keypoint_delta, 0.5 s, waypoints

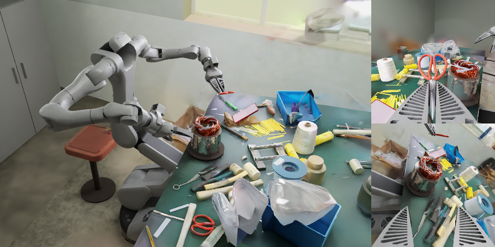R -22 974 1311, 59 68 43, 81 -46 -37, 110. L 208 993 1780, 28 31 -91, -96 -1 -29, 14. Camera 1226, 0 56 83, 100 0 0

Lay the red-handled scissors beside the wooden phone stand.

R500500500496502502503499499 L500583656516580549488580544
